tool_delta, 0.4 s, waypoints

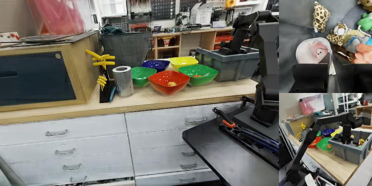R 541 293 842, -19 98 1, 91 17 38, 4. Camera 393, -4 48 87, 100 8 0

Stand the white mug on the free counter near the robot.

R502503476495505499496
